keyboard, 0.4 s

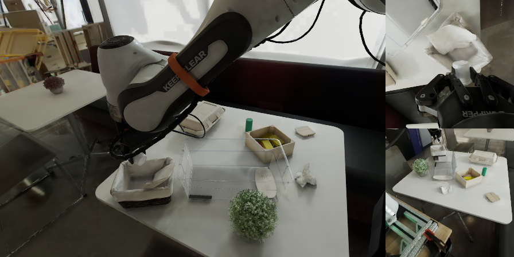R -198 415 485, -13 98 16, -70 2 -71, 40. Camera 573, -4 56 83, 100 7 0

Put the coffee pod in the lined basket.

> a5 f5 q1 x39
